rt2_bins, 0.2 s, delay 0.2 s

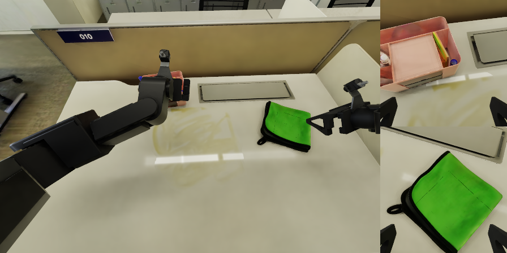R 487 -416 177, 57 22 -79, 37 -93 0, 99. L 592 96 199, 71 -8 -70, -10 -99 2, 99. Base. Camera 217 24 581, 50 0 -87, 0 -100 0

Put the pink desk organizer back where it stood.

0 128 128 128 128 128 128 0 128 128 128 128 128 127 0 128 128 128
